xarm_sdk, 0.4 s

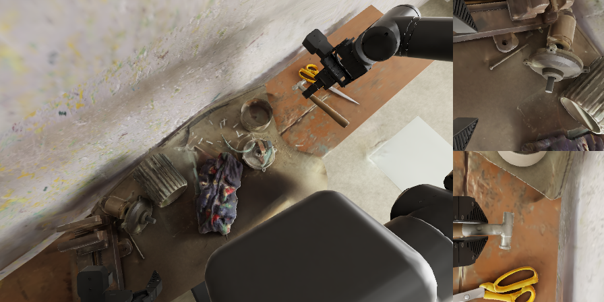R 404 -443 74, 20 5 -98, 23 -97 0, 19. L 162 296 113, 31 -15 -94, -45 -89 -1, 108. Camera 145 28 839, 26 -14 -95, -48 -88 0
right.set_servo_cartesian([403.9, -443.3, 74.0, 180.0, -11.9, 13.5])
right.set_gripper_position(147)
left.set_servo_cartesian([162.5, 295.6, 112.8, -179.5, -19.8, -27.1])
left.set_gripper_position(850)

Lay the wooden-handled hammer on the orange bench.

right.set_servo_cartesian([403.8, -443.2, 66.9, 179.9, -11.9, 13.5])
right.set_gripper_position(0)
left.set_servo_cartesian([163.3, 295.3, 106.3, -180.3, -18.4, -24.2])
left.set_gripper_position(536)
